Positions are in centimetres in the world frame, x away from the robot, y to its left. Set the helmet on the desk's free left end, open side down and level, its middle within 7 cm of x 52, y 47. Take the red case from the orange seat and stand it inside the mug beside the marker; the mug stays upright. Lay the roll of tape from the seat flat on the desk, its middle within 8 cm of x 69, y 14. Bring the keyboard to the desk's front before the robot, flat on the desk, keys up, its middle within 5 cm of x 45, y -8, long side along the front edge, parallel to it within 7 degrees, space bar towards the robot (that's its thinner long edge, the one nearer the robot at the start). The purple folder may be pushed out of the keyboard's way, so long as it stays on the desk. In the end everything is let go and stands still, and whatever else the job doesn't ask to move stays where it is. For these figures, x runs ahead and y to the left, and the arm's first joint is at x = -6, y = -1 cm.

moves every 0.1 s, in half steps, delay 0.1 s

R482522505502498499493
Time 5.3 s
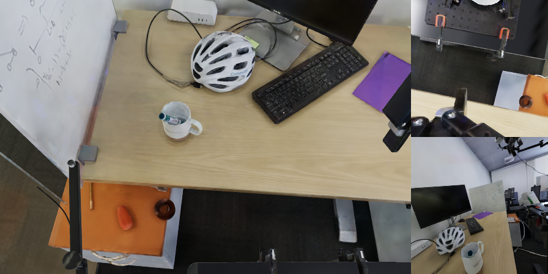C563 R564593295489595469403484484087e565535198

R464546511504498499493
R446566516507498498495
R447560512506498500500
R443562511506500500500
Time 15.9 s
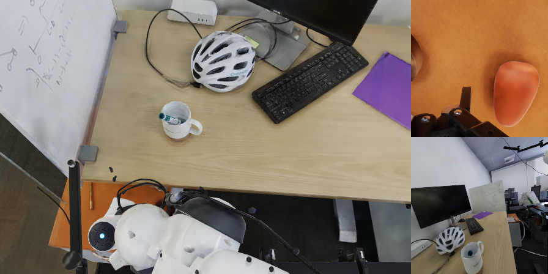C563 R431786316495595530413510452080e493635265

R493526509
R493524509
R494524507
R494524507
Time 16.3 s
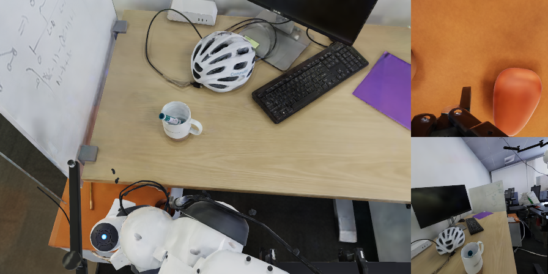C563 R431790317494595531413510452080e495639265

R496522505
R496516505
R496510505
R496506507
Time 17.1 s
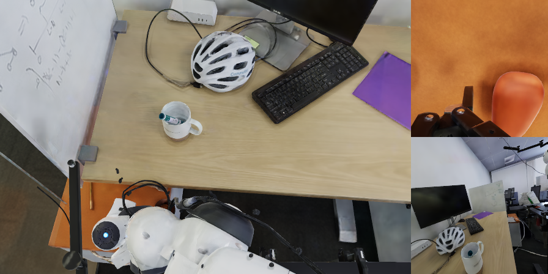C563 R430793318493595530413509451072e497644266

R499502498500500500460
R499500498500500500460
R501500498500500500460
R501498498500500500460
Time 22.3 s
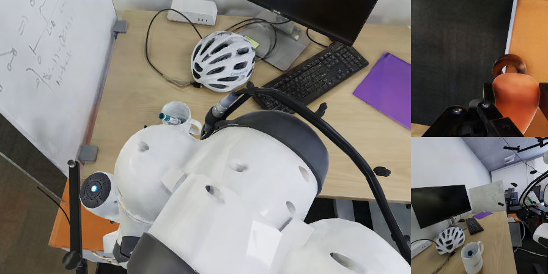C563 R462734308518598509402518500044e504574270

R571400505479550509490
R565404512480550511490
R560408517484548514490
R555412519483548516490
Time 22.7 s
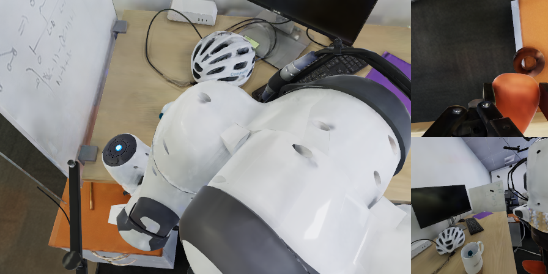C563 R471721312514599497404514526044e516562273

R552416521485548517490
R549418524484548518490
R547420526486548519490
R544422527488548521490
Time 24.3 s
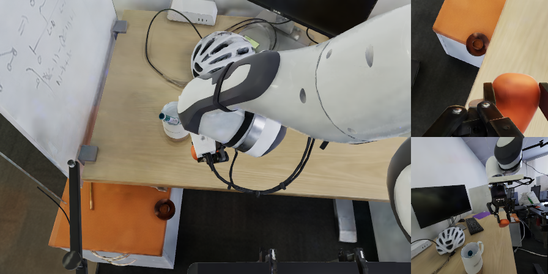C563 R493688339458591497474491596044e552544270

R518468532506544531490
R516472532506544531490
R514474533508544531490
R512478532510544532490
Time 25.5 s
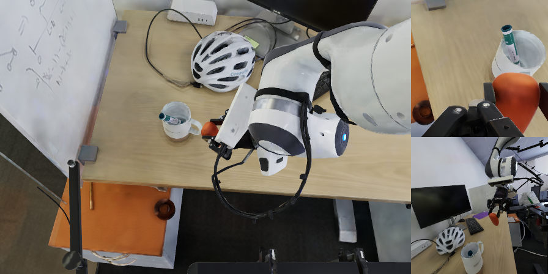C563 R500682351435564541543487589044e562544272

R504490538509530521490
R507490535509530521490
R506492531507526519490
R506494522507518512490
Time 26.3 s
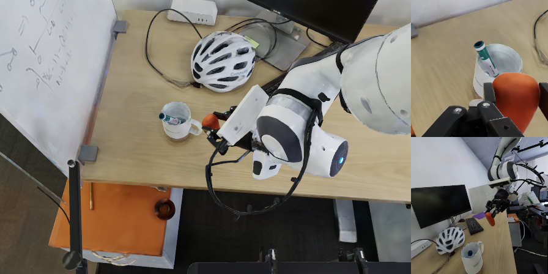C563 R500681356436555554559491580044e564546273

R503494511505506504490
R504496509503506503490
R503498505
hold
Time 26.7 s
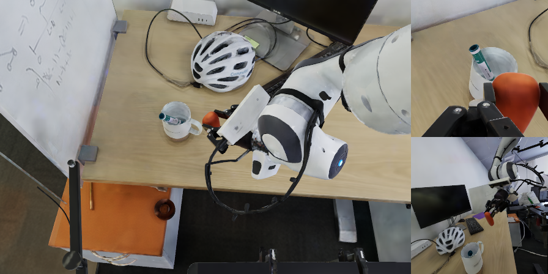C563 R501680358436553556561490578044e564546273

hold
hold
hold
R478502521505502504490
R455506541510504509490
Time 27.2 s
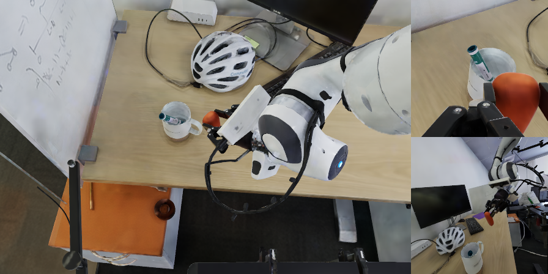C563 R501680358437552557562490578044e564546274

R445508549511504511490
R431516560511504513490
R423520568511504513490
R427520567509504511490
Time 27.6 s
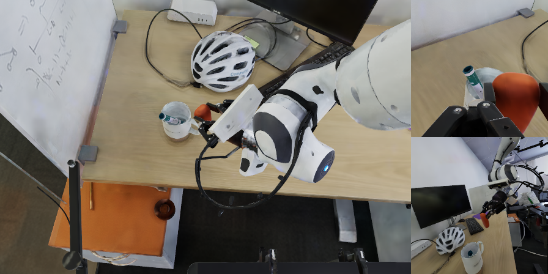C563 R494680364435544562565489575044e564549278

R425524568511504513490
R422526572511504513490
R428528565509504511490
R439546554506502508490
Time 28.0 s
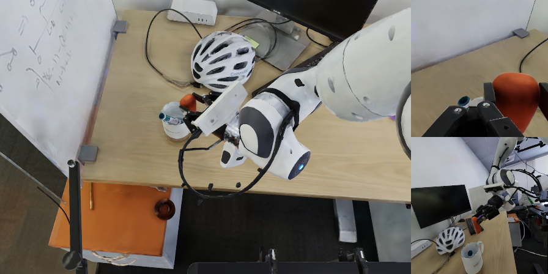C563 R486680371434535567568489573044e563556285

R451562542504502507490
R465576530
R476586520
R482586514
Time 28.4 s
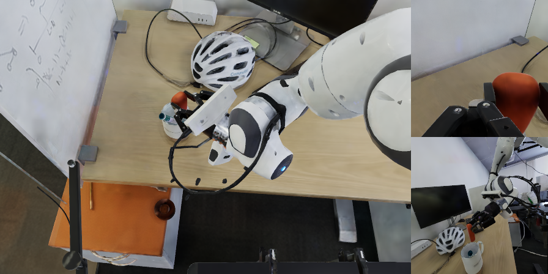C563 R480686377434530569570490571044e561564292

R483576510
R481556507
R479546507
R479540507
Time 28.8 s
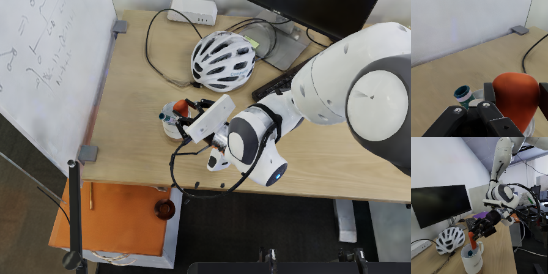C563 R480697378435529570571490570044e561573298

R478536504e495536517
R479534502499494498490e496534515
R479532500500494500490
R481530501498494499490
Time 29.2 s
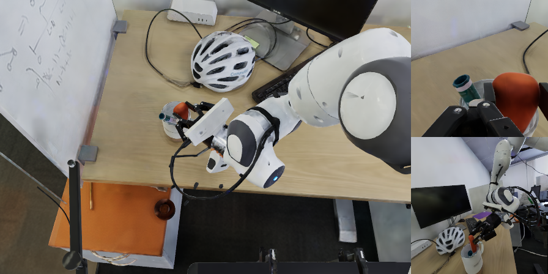C563 R480701378435530570571489570044e561576299

R481528501498494499490
R481526501500494500490
R482520499500494500490
R484516500499494502490
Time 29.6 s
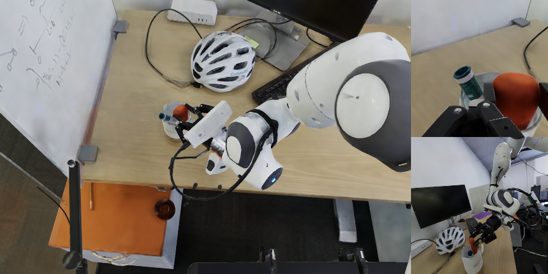C563 R480704379436530571571489569044e561579301

R484512500498494501490
R484510500498494499490
R484508500498492499490
R484508498498492499490
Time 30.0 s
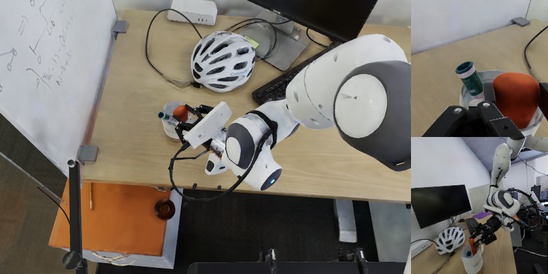C563 R479705379436529571571489569044e561580301

R484508498498494499490
R488508497
R490508497
R495504496
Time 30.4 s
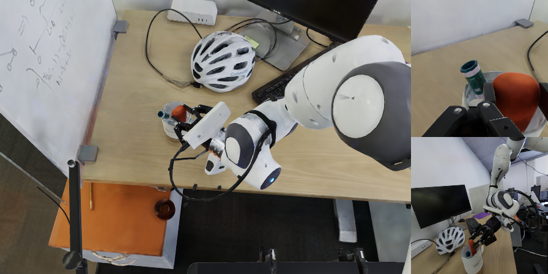C563 R478706379434529570570488571044e560581302

hold
hold
hold
hold
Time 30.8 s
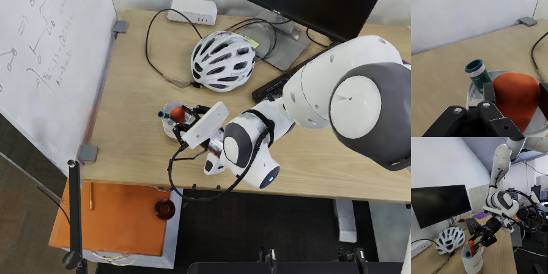C563 R477707379434530569569489571044e560582302

hold
hold
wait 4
R501496498500498500514
R501496498500498500514
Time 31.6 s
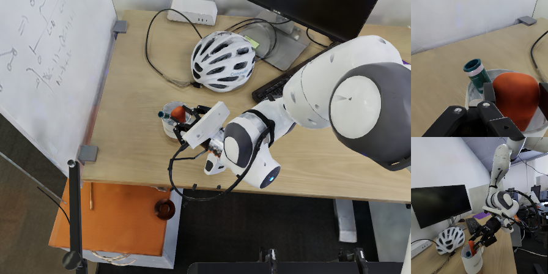C563 R478707379434530569570490571044e560582302

R500496500500500500514
R500496500500500500508
hold
hold
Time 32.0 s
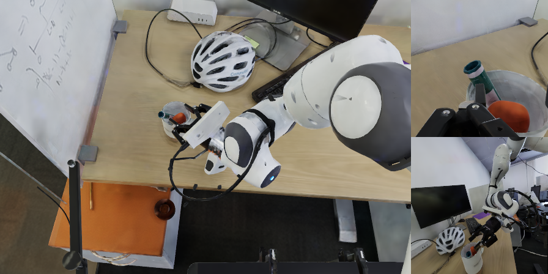C563 R478706379434530569569490572058e560582302

hold
hold
hold
hold
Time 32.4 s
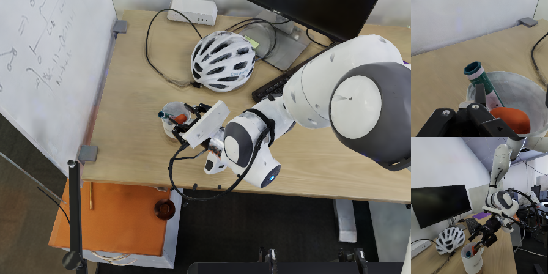C563 R477706379434530568569490572058e560581301

hold
R505466495
R508430492
R524404496498496493522
R539388501496490486522
R562408515494482476518
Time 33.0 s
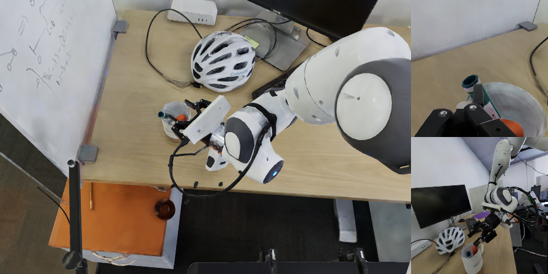C563 R478699379433532567568489573066e560575299

R578434526493474467509
R586464534492470462500
R586486543490470462500
R577498551492470460500
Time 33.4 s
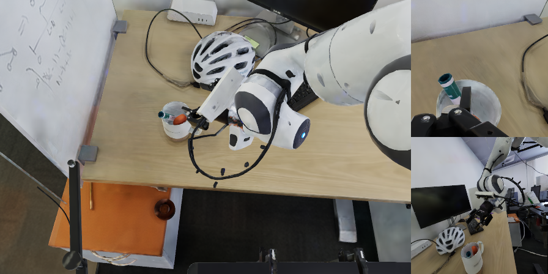C563 R489689382431547556554482582080e561564292

R567506556492470460500
R555508557494472461500
R546508559497472460500
R536510558499472458500
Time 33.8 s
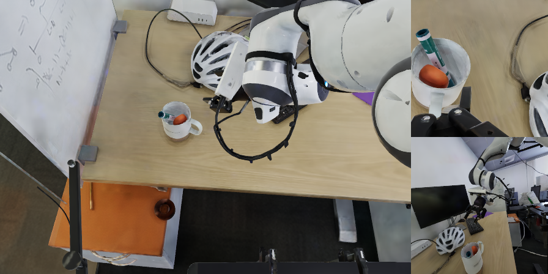C563 R501688389436564543535475590080e561562291

R526512555502472457500
R517512552502474457500
R511514551504474455500
R507516550504474455500
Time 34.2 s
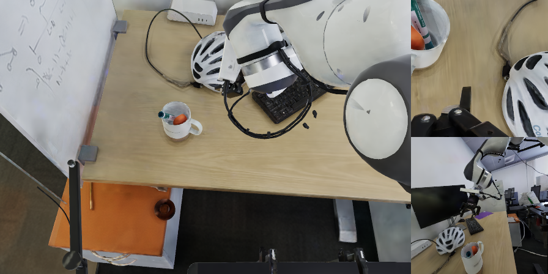C563 R507686398448578536516468593080e555563291

R505520549507472454500
R505526549507472454500
R505534549505470454500
R510546553504468455500
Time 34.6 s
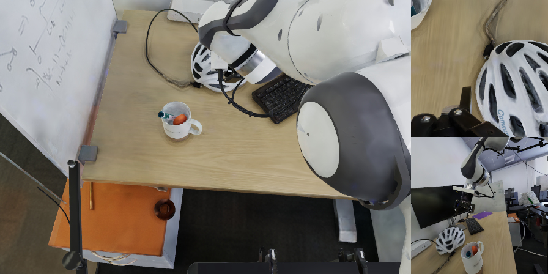C563 R508682407465586536497460592080e544564289

R513556556502466455500
R523566560500464454500
R532572563498462454500
R543580568497460458500
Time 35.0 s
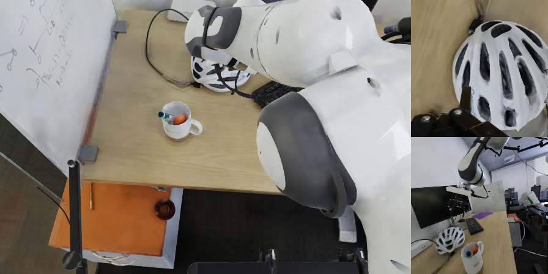C563 R510681414479590538478457588080e536567289

R548586565496460463500
R548586553494462471500
R540592542491468479500
R531594531490472485500
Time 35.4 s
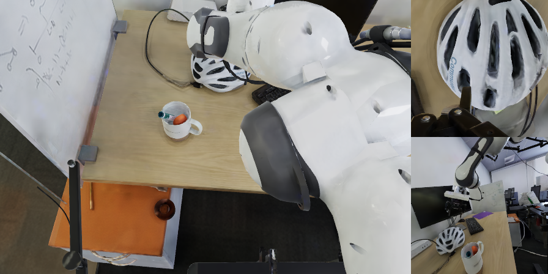C563 R515683424490591540458460581080e533575293

R525594523489476487500
R522590519489478489500
R520586512488480490500
R519582507488482492500
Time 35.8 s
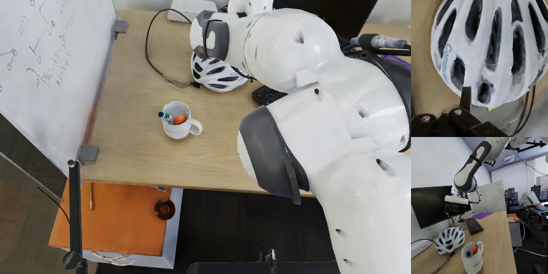C563 R517688429492591541450461577080e533583297

R519580505486482492500
R522578504486484492500
R522578504488484492500
R521576500487484494500
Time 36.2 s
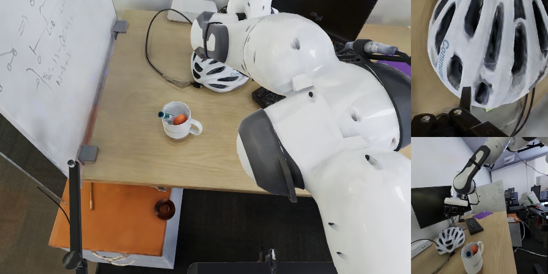C563 R518690432493591540447463576080e534587299

R520574495487486494500
R519570491487488496500
R516566488487488496500
R516564486487488496500
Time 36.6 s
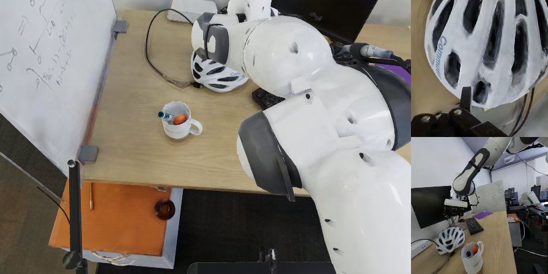C563 R518692433494591541446463575080e534589300

R517562484487488496500
R515556490488490497500
R508540494492492500500
R498520499496496501500
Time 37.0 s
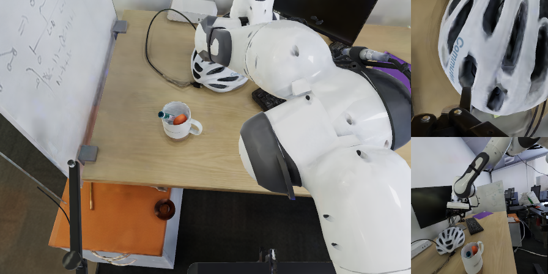C563 R521698431494593536442468575080e535592301

R494502500
R492494500
R494492498
R497494495
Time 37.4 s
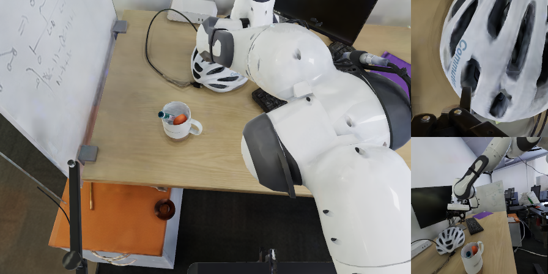C563 R520700432493594535441468574080e536595302

R502498494
R502498494
R502498494
R502498494
R502498494
R502498494
R502516499
R505534505496500499500
R506548510
R505554520
